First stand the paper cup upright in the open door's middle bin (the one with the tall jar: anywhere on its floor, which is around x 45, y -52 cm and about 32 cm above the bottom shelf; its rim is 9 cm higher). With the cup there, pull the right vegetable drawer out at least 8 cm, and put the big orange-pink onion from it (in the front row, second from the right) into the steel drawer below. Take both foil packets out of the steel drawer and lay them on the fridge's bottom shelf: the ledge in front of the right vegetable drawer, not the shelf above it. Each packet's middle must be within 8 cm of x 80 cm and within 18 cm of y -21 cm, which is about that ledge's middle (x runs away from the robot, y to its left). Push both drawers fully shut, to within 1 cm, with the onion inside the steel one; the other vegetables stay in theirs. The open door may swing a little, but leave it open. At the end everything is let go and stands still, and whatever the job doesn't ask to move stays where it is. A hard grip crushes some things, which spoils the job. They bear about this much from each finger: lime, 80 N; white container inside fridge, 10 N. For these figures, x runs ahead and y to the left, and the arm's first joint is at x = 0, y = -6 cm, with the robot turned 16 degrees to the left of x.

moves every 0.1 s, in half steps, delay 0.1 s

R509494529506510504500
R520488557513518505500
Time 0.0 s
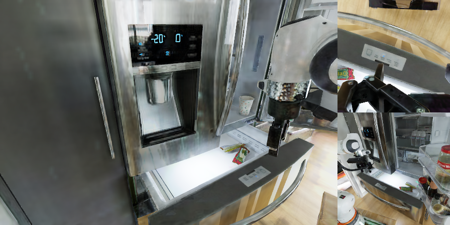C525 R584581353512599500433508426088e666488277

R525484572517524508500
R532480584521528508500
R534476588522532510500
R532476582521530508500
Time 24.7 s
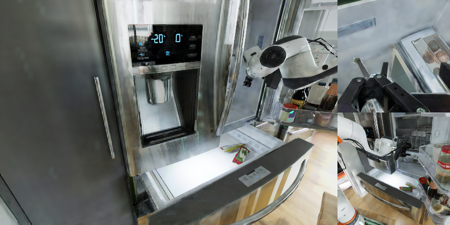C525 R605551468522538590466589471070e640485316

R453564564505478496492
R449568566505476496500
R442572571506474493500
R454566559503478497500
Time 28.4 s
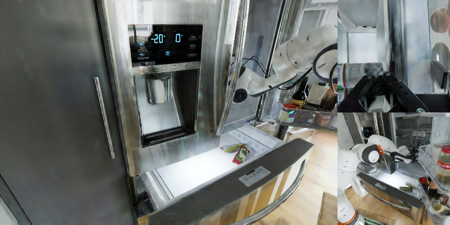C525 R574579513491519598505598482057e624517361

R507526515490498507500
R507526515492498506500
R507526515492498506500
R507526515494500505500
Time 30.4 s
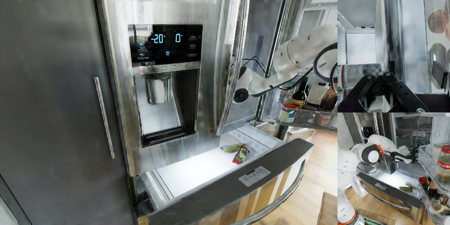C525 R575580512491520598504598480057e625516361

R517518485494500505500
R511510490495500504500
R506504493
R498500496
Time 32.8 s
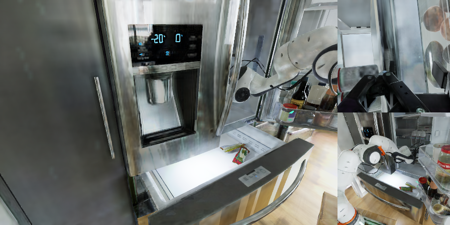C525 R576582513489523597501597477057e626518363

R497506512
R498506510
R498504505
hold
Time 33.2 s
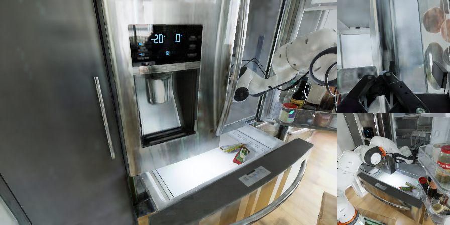C525 R575583515490523597502597477057e625520364

hold
R498496496
R498498496
hold
R501498497500500500460
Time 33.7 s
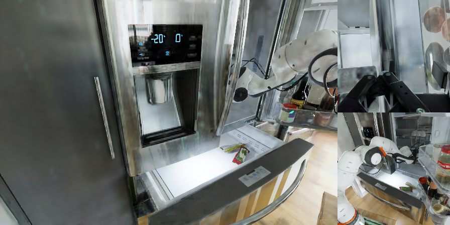C525 R575583515490523597503597477057e625520364

R501498497500502500460
R503498497500502500460
R501498497500500500460
R503502497500500500463
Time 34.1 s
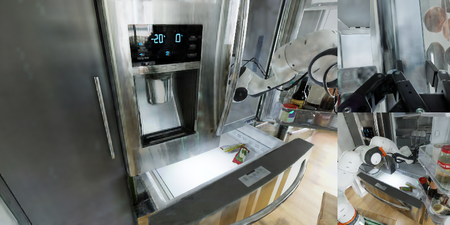C525 R575583515490523597502597477038e625520364

R501502497500500500463
R503502497500500500463
R501502497
R503502497
R503502497
R503502497
R513498476
R523496454
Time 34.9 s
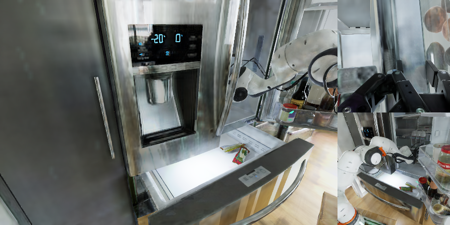C525 R575583515490523597502597477038e625520364

R536496430
R546496410
R553496400
R557496394
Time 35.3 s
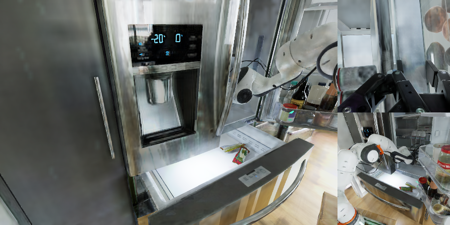C525 R578583509490523597503597477038e626514360

R559494391
R558494392
R558494392
R559494391
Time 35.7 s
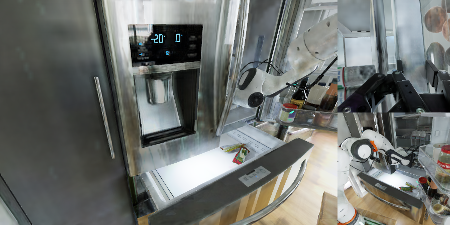C525 R585583496490523597503597477038e629504351

R557494394
R557494394
R557494394
R553494400
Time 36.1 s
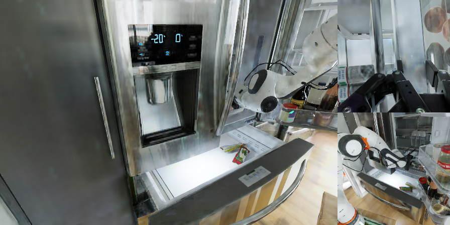C525 R592583483490523597503597477038e633496341

R542494423
R535494433
R529494444
R526494451
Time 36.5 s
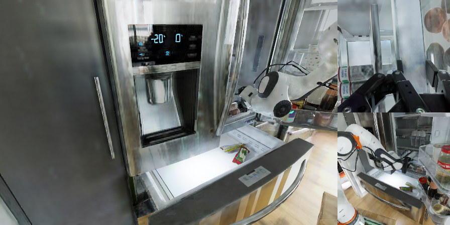C525 R598583473491523597503597477038e635491333

R523494459
R519494465
R515494471
R512494474
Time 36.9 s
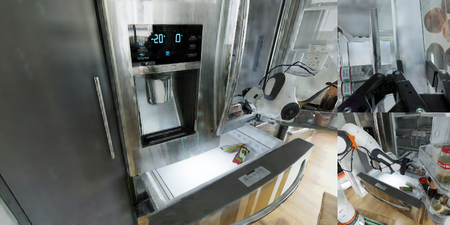C525 R601582467491523597503597477038e637489328

R511494477
R511494477
R510494480
R507494486
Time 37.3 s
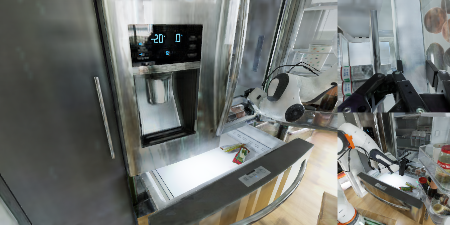C525 R603582464491523597504597477038e637488326

R505494491
R502494495
R501494497
R499492498
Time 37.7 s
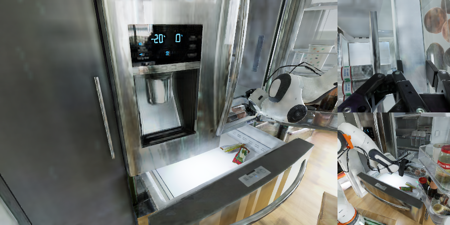C525 R603582463491523597504597477038e638487325

R499494498
R499494498
R500494500
R498494501
R498494501
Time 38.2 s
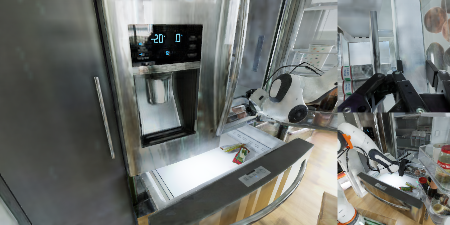C525 R604582462490523597503597477038e638487324

R498494501
R498494501
R498494501
R498494501
R498494501
R498494501
R498494501
R498494501
R498494501
R498494501501500502514
R498494501501500502513
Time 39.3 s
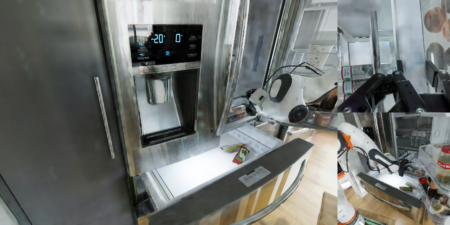C525 R604582462490523597503597477038e638487324

R498494501501500502513
R499496503499500498507
R501506502499500494500
R502506504499500494500
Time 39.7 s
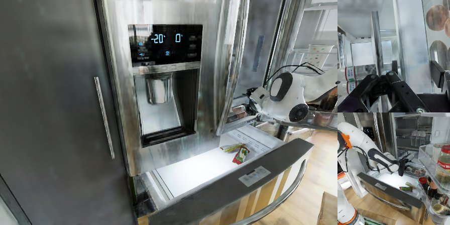C525 R603581462490523597500597477051e638487323

R502506504499500494500
R502506504499500494500
R502506504499500494500
R502506504
R502506504
R507500477
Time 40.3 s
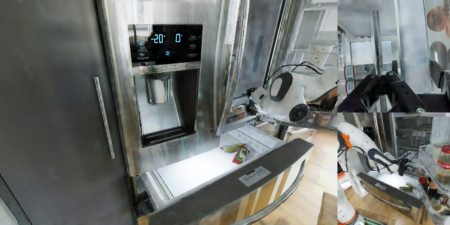C525 R603581462490523597502597477051e638487323

R515494451
R520482444497514508500
R527468443495524518500
R526458452496534524500
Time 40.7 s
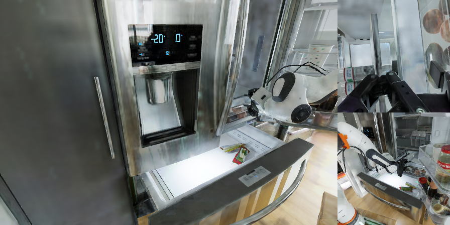C525 R605581459493524597500597476051e639486320

R524454460495538527500
R524456467493540528500
R524460471493540528500
R526462475494542529500
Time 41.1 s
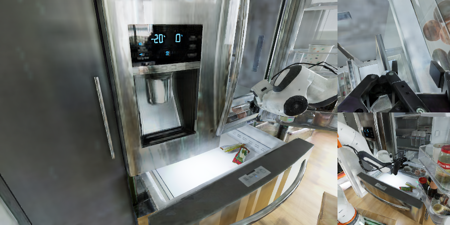C525 R609574454510527596481595475051e640484313

R528464476494542529500
R527464478491542528500
R527462483493542528500
R526464490492540526500
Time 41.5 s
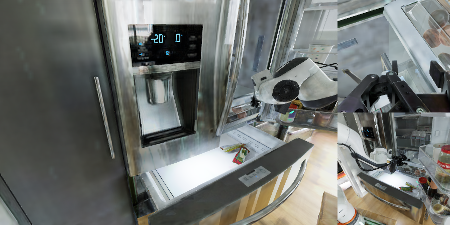C525 R612569451524536590460589476051e641483308

R523468498489540525500
R521476503486538522500
R518480509481536522500
R514488516480532523500
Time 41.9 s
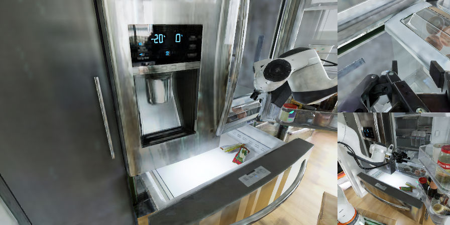C525 R615564450535546582443579479051e642483305

R513494523477530522500
R510502531473528522500
R507512539468526521500
R502520547466522522500
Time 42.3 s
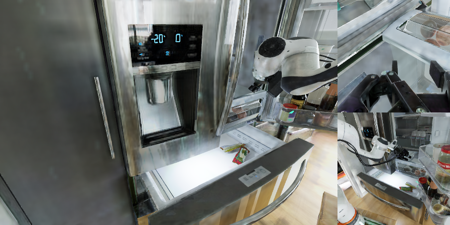C525 R616560452537560571429568479051e641483307

R497528554462518522500
R493534561460514523500
R488540565457510522500
R485544571454506524510
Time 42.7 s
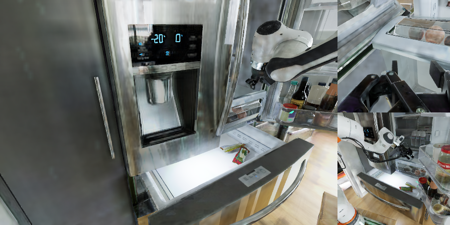C525 R615561458531577556419552474051e640485315

R482548575451504523510
R479550578449502524508
R479552583449502524500
R484544565463502515500
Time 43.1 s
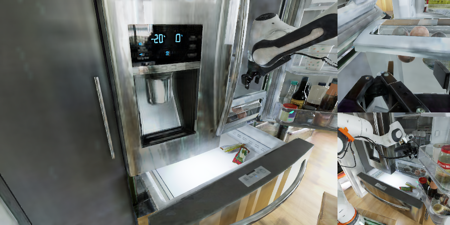C525 R612565466519591538412533466061e637489328

R484544560466500516500
R483542550466500516500
R483538543466500516500
R488530536472502511500
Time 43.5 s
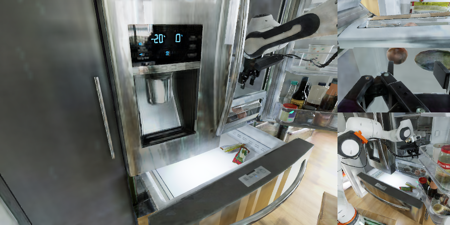C525 R610568474510597524410519462061e635496342

R491530533476502509500
R490532527477502508500
R490530522477500508500
R492530521477500508500
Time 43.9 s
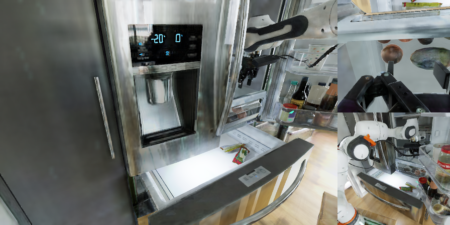C525 R609570479504599516409510460061e635503351

R493530519479500507500
R493530519479502507500
R493530519479502507500
R495528513483502506500
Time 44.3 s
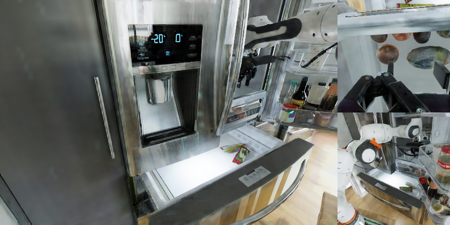C525 R608571481500600509409504459061e635509358

R498526510488502503500
R499526503489502501500
R500522496491502500500
R500520491491502500500
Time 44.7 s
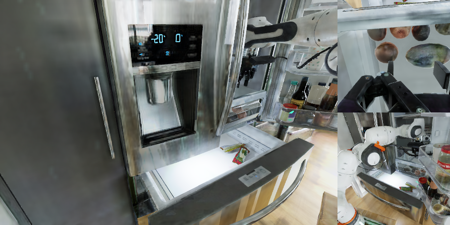C525 R607571484498600507409501459061e634514362

R502522490491502500500
R503520492491502500500
R503516497493502499500
R500508500
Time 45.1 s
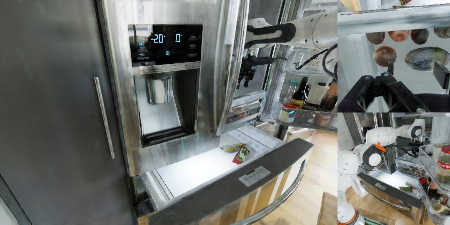C525 R607573482498600503409500459061e634516364

hold
hold
R499496498
R501496497
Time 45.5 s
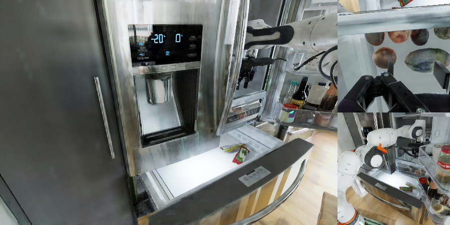C525 R607574483498600502409499459061e634518365

hold
hold
hold
hold
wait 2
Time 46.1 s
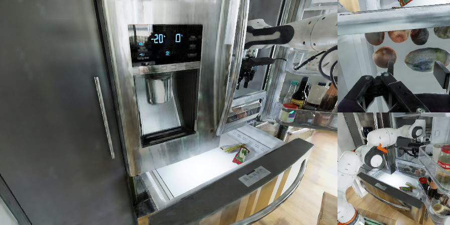C525 R607574483498600502408499460061e634518365

hold
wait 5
R505530497497496497500
R510560498493492494500
R515586500488490492500
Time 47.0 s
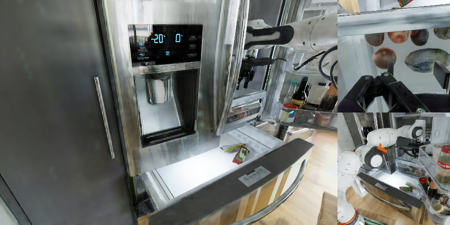C525 R607575482499600501408499460061e634519365

R518600505487488491500
R519608509487486491500
R518602511488484492500
R518594509488486492500
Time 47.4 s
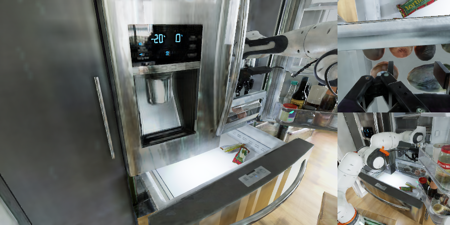C525 R610589480502600493409499458061e634523368

R517582508490488493500
R515570508492488493500
R512552508493490494500
R510542511496490495500
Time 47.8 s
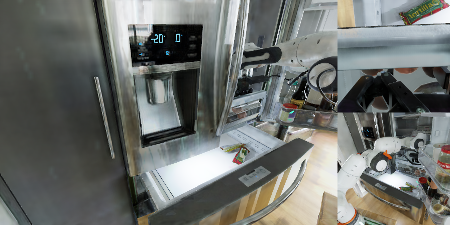C525 R612602478506599486410499456061e633528371

R508536512498492496500
R509532514501492497500
R507528515502492499500
R507526515502492499500
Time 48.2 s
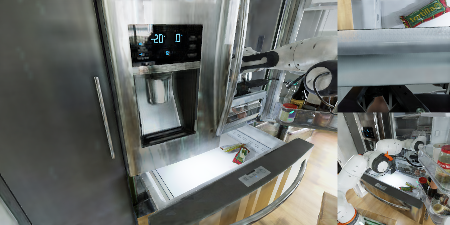C525 R612606477507598484411499455061e633530372

R507528515504492498500
R507530515504492500500
R507532515504492500500
R507528515504492500500
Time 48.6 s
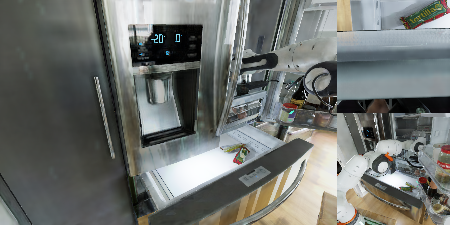C525 R612609477507598483411499455061e633531372

R505520515504492500500
R506514517504494500500
R505510520506494499500
R505510520506494499500
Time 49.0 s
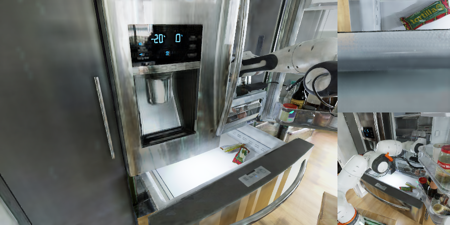C525 R613611477508598482411499455061e633531372

R504510518506494499500
R504508514504494500500
R502506510503494501460
R501504506500496500460
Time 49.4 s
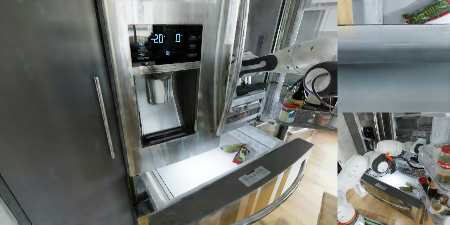C525 R613612478508598485412500453059e633531372

R500502504500498500460
R499502503500500500460
R499502503500500500460
R499502503500500500460
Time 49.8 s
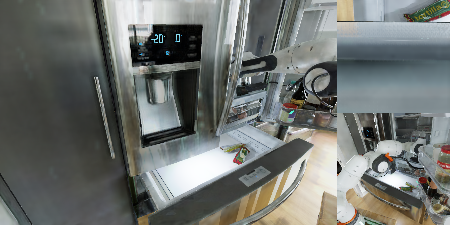C525 R613612478508599485412500452047e633531372

R499502503500500500460
hold
hold
hold
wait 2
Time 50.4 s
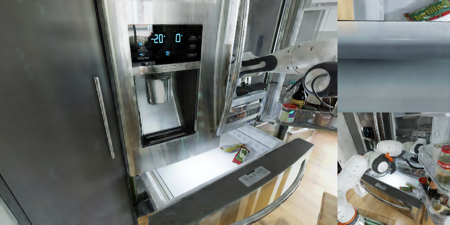C525 R613612479508599485412500452047e633531372

hold
hold
hold
hold
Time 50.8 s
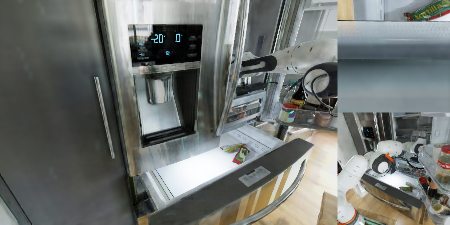C525 R613612479508599485412500452047e632532372

hold
R498468505504502500490
R495436513510502502490
R488398512515502504490
R484368508519502507490
R476342491520504510490
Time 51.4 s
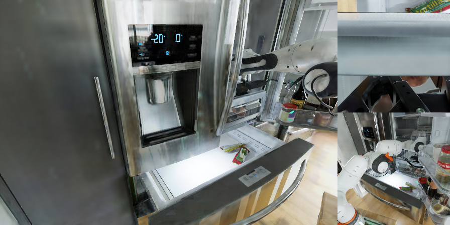C525 R612606482507599490413501452047e632530372

R469326477522506514490
R464324460523510516490
R462330447521512517490
R472356420519514513490
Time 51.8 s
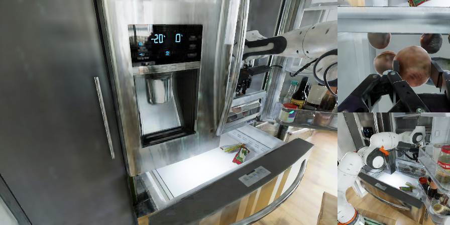C525 R608583485503600503412504452047e633520366

R480382399518514509490
R495426376512516503490
R506458361509516500490
R515482352507518497490
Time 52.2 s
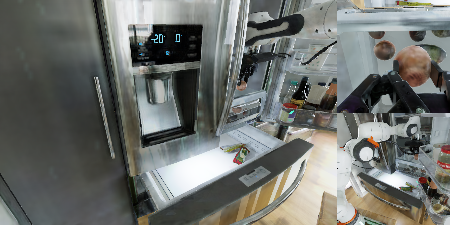C525 R605566478500599513410505456047e634505353

R525496349507518492490
R531502349507518490490
R533504348508516490490
R534514354508516490490
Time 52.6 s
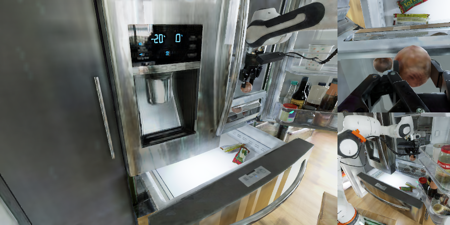C525 R607565463504599515408510461047e636493338

R536526360510516489490
R533528381508516490490
R532546397507514490490
R531560411507514490490
